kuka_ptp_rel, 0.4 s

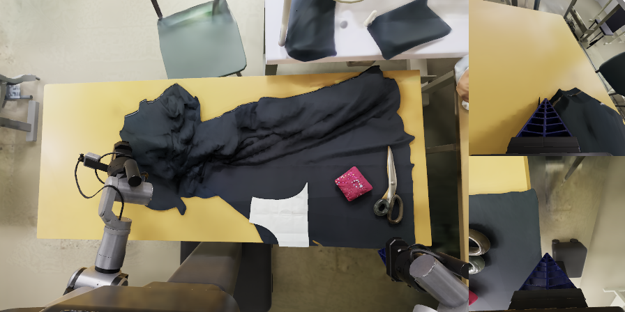R joints 24 -53 -18 -71 -72 66 -41, 53 -589 5, 0 0 -100, -100 0 0, 0. L joints -5 2 -10 -94 -39 65 -7, 398 304 25, 53 51 -68, 85 -37 38, 0. Camera 299 -198 986, 7 9 -99, 1 -100 -9

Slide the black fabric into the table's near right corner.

R: PTP_REL {A1 -0.98, A2 -0.22, A3 0.07, A4 1.93, A5 -0.24, A6 0.13, A7 -1.02}
L: PTP_REL {A1 -0.32, A2 1.35, A3 -2.53, A4 0.08, A5 0.22, A6 1.66, A7 -2.41}
